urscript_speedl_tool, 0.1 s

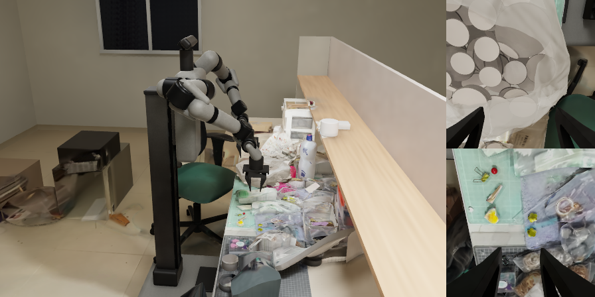R 129 700 1451, 0 100 0, 99 0 -11, 35. L 125 733 1903, 0 100 0, -99 0 11, 67. Base. Camera 856, 0 34 94, 100 0 0

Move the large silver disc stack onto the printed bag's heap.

speedl(in_tool([0.000, 0.000, 0.000, 0.00, 0.00, 0.00]), a=5) # right
rq_move(155) # right
speedl(in_tool([0.000, 0.000, 0.000, 0.00, 0.00, 0.00]), a=5) # left
rq_move(61) # left
set_base([0.050, 0.000, 0.00])
